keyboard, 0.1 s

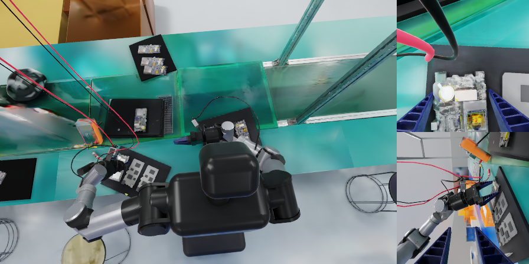R -132 1116 298, -100 0 -9, 0 100 0, 35. L -465 1264 228, 15 85 50, 96 0 -29, 80. Camera 1288, -1 95 30, 100 1 0

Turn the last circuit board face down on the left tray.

L> r1 x41
